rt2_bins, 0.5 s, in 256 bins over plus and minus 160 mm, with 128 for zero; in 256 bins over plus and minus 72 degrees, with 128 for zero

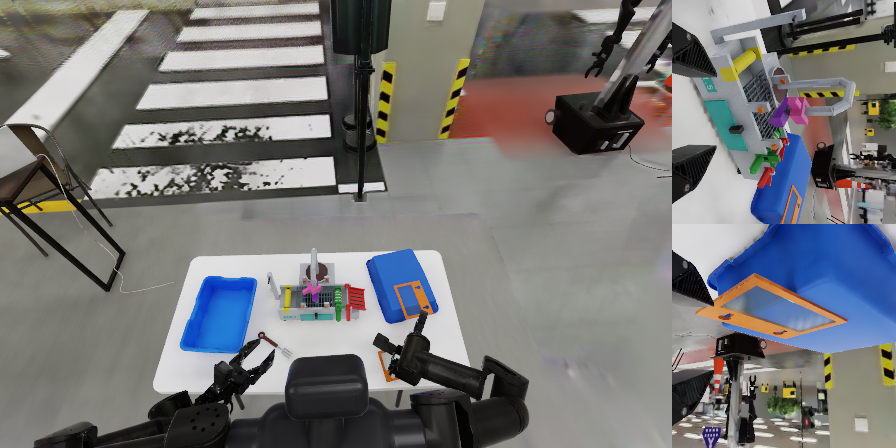R 415 -357 131, 84 -47 -27, 22 -15 96, 54. L 307 203 210, 78 -55 -31, -58 -81 -2, 59. Camera -77 -35 1304, 64 -1 -77, -5 -100 -2

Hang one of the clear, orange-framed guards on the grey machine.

0 129 121 105 115 105 145 165 128 128 128 128 128 128 110
